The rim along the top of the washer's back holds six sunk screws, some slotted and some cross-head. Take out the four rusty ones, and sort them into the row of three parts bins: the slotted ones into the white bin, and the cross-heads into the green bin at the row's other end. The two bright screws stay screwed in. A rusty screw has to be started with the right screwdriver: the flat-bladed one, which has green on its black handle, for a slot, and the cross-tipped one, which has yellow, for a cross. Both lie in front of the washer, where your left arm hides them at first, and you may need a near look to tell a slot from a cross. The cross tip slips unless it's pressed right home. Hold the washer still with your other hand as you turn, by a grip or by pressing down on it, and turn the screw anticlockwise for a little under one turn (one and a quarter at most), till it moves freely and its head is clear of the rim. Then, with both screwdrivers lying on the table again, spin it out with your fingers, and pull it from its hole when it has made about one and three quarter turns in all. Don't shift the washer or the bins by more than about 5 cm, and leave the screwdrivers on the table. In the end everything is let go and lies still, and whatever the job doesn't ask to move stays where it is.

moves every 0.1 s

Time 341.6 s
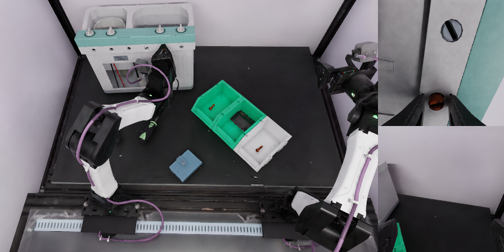C562 R596641376477519595597502523086 L474672420496499600484401499022

L497501497
L497501497
L497501497499498524500
L497501497498497546500
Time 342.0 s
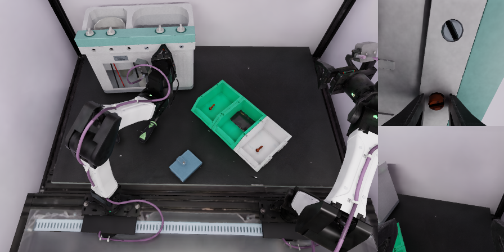C562 R596641376477519595597502523086 L474672420496499600489401499022

L497501497497497566500
L498501497496497577500
L498501497496497582500
L498501497496497585500
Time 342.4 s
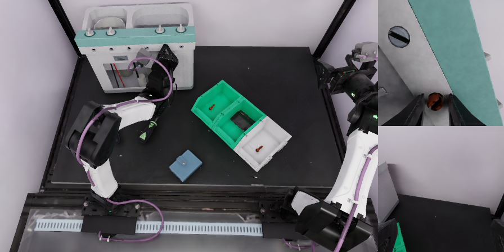C562 R596641376477519595597502523086 L474672420496499600550414501022

L498501497496497587500
L498501497496497587500
L498501497496497588500
L498501497496497588500
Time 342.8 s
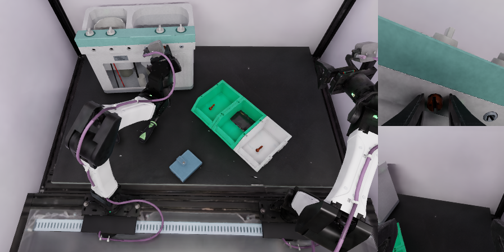C562 R596641376477519595597502523086 L474672420496499600596473504022

L498501497496497588500
L498501497496497588500
L498501497496497587500
L498501497496497587500
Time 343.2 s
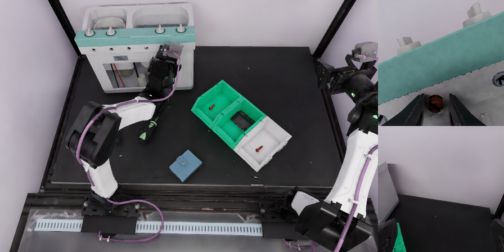C562 R596641376477519595597502523086 L474672420496500600587549504022

L498501497496497587500
L498501497496497587500
L498501497496497587500
L498502497496497587500
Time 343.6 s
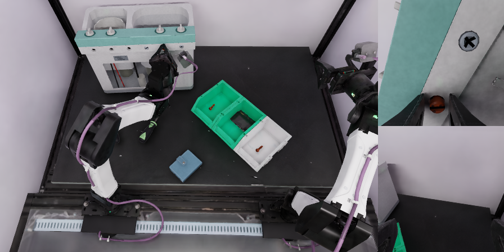C562 R596641376477519595597502523086 L474672420496500600528596501022

L498502497497497564479
L498502497498497542479
L497501497499498523488
L498500497499498514488
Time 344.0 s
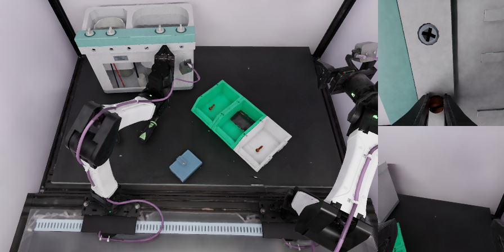C562 R596641376477519595597502523086 L474672420496500600488599499013

L498500497500498509488
L498500497501499484490
L497500497502499459490
L496500497503500437490
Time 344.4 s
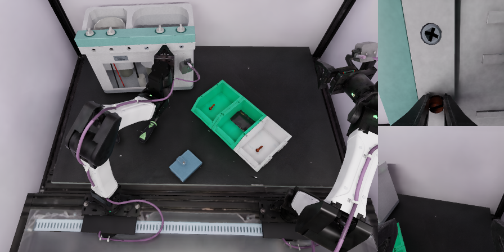C562 R596641376477519595597502523086 L474672420496500600499600500013

L497501497503500424490
L497501497503500417490
L497501497503500415490
L497501497503500413490
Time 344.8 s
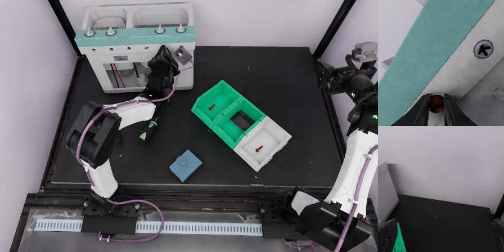C562 R596641376477519595597502523086 L474672420496500600564577503013

L497501497503500412490
L497502497503501412490
L497502497503501412490
L498502497503501412490
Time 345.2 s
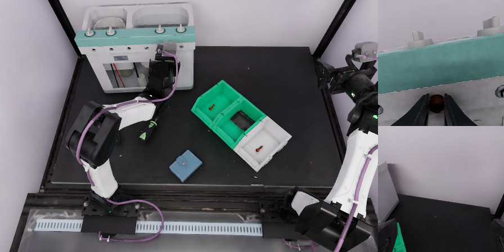C562 R596641376477519595597502523086 L473672420495499600599510505013

L499502496503502412490
L499502496504502413490
L499502496504502413490
L499502496504502413490
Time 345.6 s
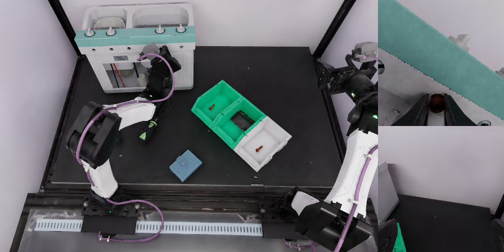C562 R596641376477519595597502523086 L473672420494499600577437504013

L499502496504502413490
L499501497502502436490
L499501497501501457490
L499500497500501476490
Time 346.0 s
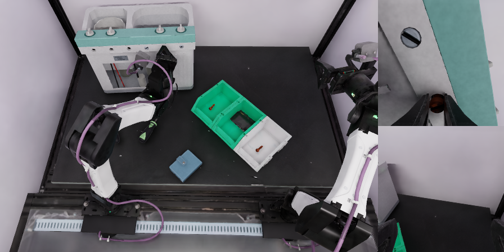C562 R596641376477519595597502523086 L473672419494499600531405501013

L500501497500501487490
L500500497500501492490
L500500497499501495490
L499500497
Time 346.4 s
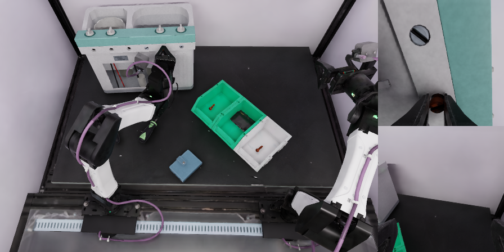C562 R596641376477519595597502523086 L473672419494499600523403500013

L499500497
L499500498
hold
hold
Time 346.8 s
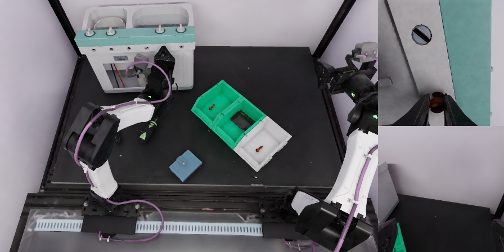C562 R596641376477519595597502523086 L473672419495500600521402501013

L500500500501500479490
L500500500502500457490
L500500498502500460490
L500500497502500471490
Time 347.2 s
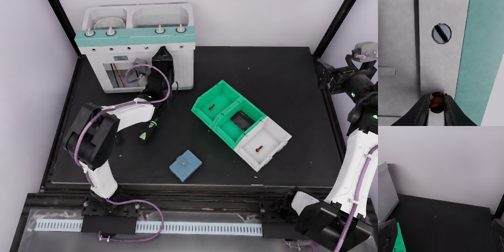C562 R596641376477519595597502523086 L473673418495500600493400500013

L499500495501499485490
L499500494501499492490
L499500496501499496490
L499499497
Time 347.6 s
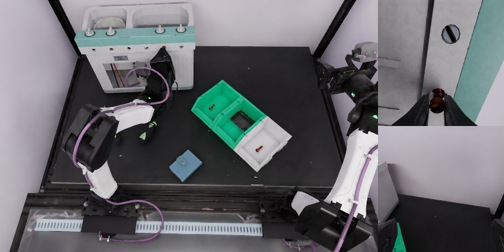C562 R596641376477519595597502523086 L473673417495500600485401500013

hold
hold
L499500493
L500500488
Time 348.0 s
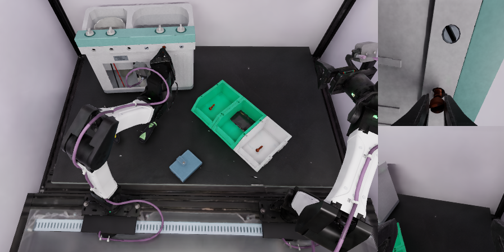C562 R596641376477519595597502523086 L473673416495500600484401499013

L500500482
L500500481
L503500473500500502490
L507498465499502504490
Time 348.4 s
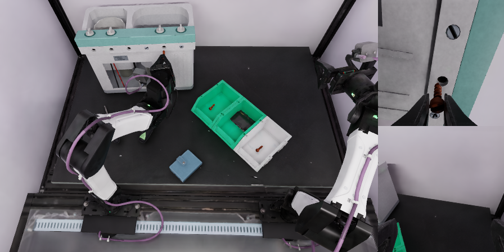C562 R596641376477519595597502523086 L474674409496501600485401501013

L508497464499502504490
L513499473497505511490
L516505485494508518490
L520514493491511525490
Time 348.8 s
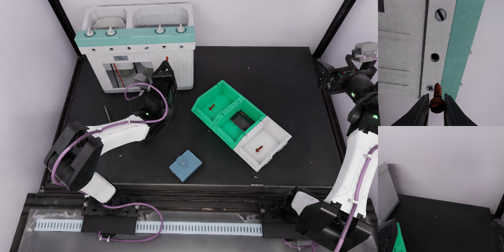C562 R596641376477519595597502523086 L477671400501502600490401502013

L525517496490513528490
L530515497491516529490
L533509497492519529490
L533502498494520528490
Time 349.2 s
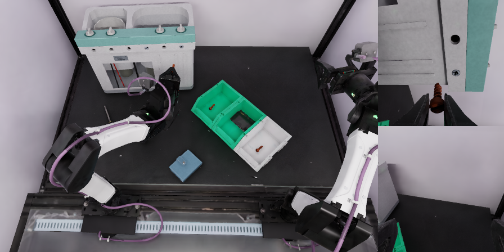C562 R596641376477519595597502523086 L482677399511514598515402512013

L533499498496521527490
L533499497497521526490
L534500497498522526490
L534501497498522526490
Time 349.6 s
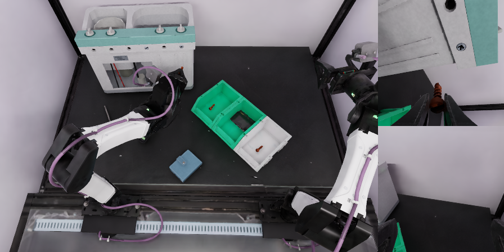C562 R596641376477519595597502523086 L489678398523523595539409513013

L534501497499523526490
L533503497500523526490
L533506497500523527490
L534509497500524527490
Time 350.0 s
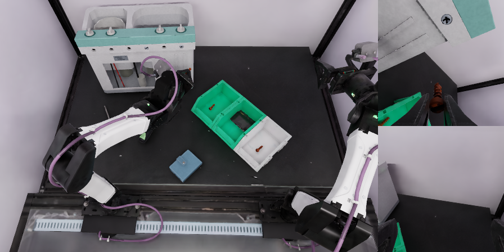C562 R596641376477519595597502523086 L495677396534530589559419504013

L535511497501524527490
L536512495501525526490
L537513493501525526490
L542515486500524525490
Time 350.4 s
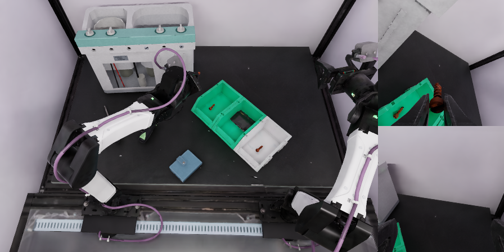C562 R596641376477519595597502523086 L503680394544539581575434491013

L545517480500523524490
L539516482500519519490
L537518480499517517490
L535518480499515516490
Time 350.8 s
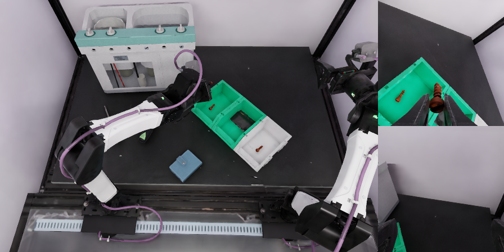C562 R596641376477519595597502523086 L513684388550548572582447479013

L539518477499515516490
L533513483500512512490
L531514484500511513490
L530515485500511513490
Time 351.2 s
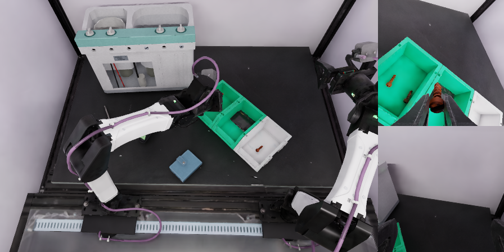C562 R596641376477519595597502523086 L522688380553556564584456469013

L536516481500512515490
L540518476500514516490
L540520474500514517490
L536520477500514517490
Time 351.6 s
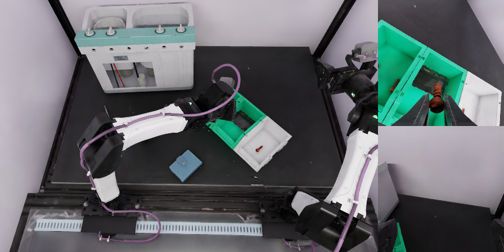C562 R596641376477519595597502523086 L534692372554563556584465458013

L535521478500513517490
L534521477500514517490
L534522477501514516490
L534523475501515517490
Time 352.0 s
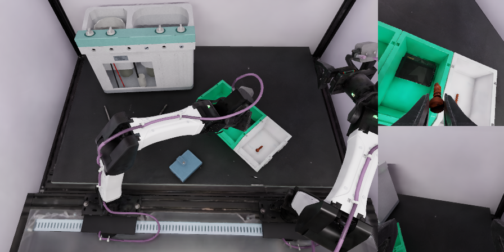C562 R596641376477519595597502523086 L544696364553570547581475447013

L534524475501515517490
L533523476501515516490
L533524475500516516490
L532526474500516517490
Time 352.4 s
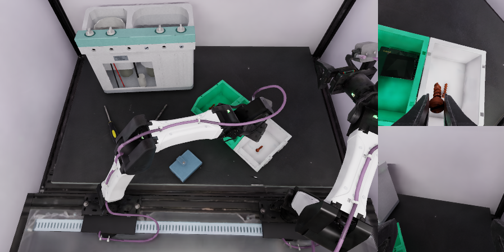C562 R596641376477519595597502523086 L555700356550577540575484436013

L532526474500516516490
L528536478498514516490
L522546484497512516490
L513541491497509513490
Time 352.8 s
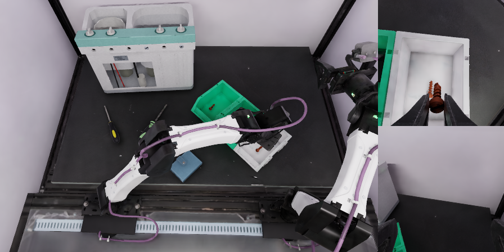C562 R596641376477519595597502523086 L565708351546582534569491428013

L508543497497506511490
L505539499497505509490
L509533501497504505490
L509526501497504504490
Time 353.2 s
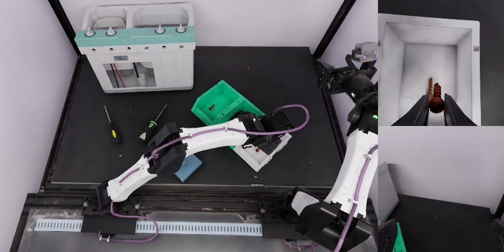C562 R596641376477519595597502523086 L566717350540586531568495427013

L507525501497503504490
L508521501498503503490
L507521502498503503490
L506522501498503503490
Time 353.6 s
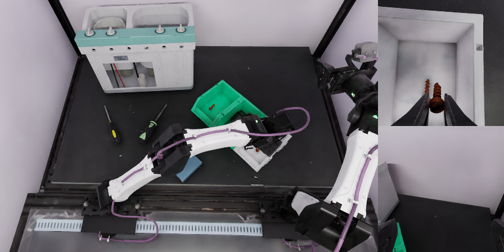C562 R596641376477519595597502523086 L568721350539587529568495426013

L505522501498503503490
L504521502498503503490
L505519503498502503490
L506518503499502503490
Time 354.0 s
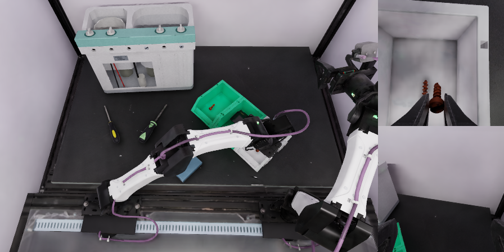C562 R596641376477519595597502523086 L568724350538588528567495426013

L504517503499502503490
L501515502499502503490
L500513502499502503490
L500512502499502502514
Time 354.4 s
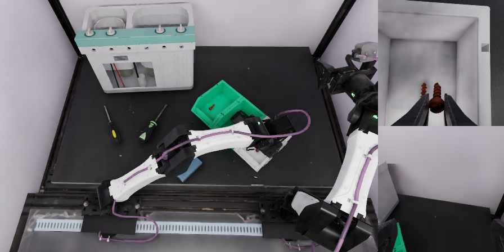C562 R596641376477519595597502523086 L569725350538588528567495426013

L501512502499502502509
L501512502499502502508
L500512502499502502500
L500510502
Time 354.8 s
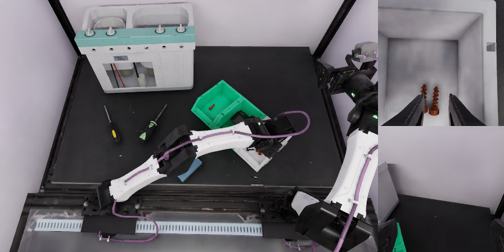C562 R596641376477519595597502523086 L569728351537589527566496425022

L499504501
hold
L501496500
L501496499
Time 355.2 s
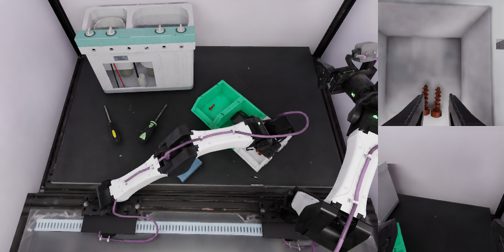C562 R596641376477519595597502523086 L569729351536589527566496425022

L501497500
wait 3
L496484497501500499500
L493469495502500497500
L490455492504500495500
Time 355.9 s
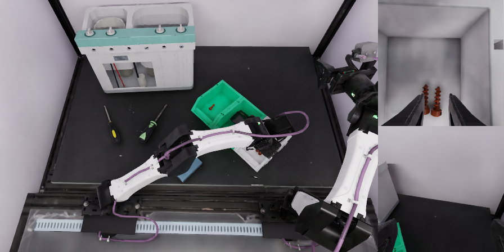C562 R596641376477519595597502523086 L568728351536589527566496425022

L487441491505500493500
L486431491506501490500
L485430491508503489500
L477439487509509489500
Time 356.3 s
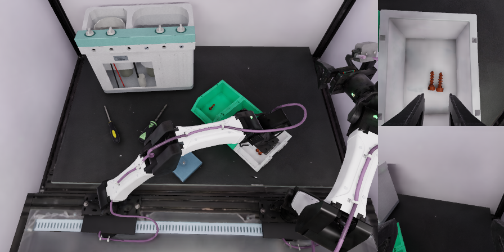C562 R596641376477519595597502523086 L562712349541586528565494424022

L472447485511514489500
L468451484512519489500
L470449484512521486500
L472447485512523484540
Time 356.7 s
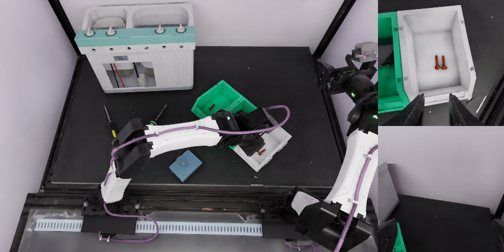C562 R596641376477519595597502523086 L551702344548583528554498416022

L471449485512524484540
L483461492509517487540
L495475496506511490527
L505488497504507493521
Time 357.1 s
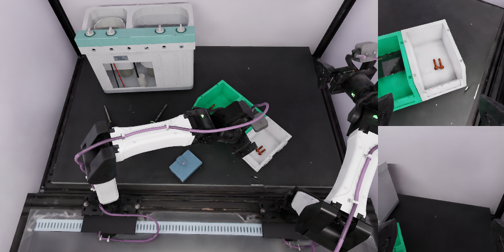C562 R596641376477519595597502523086 L543689340562574525538500407083

L505500497502504497508
L503502498501503497500
L503501498501502497500
L502500498
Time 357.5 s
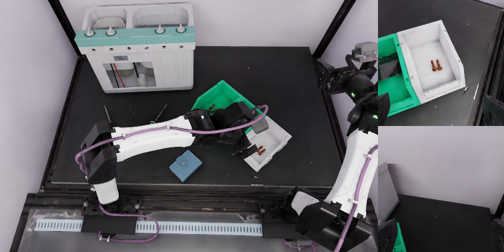C562 R596641376477519595597502523086 L544690340563574524535500406086

L502497499
L502494500
L500494500
L499496499
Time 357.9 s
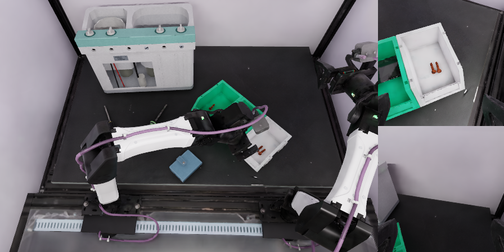C562 R596641376477519595597502523086 L545690340565572524535500406086

L498497499
L498498500
hold
hold
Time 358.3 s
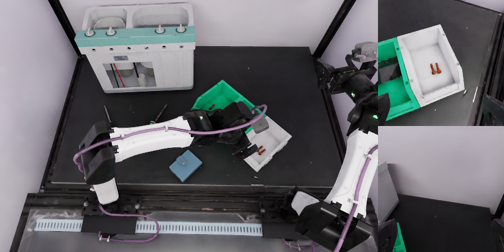C562 R596641376477519595597502523086 L544689340566571524535500406086

hold
hold
hold
hold
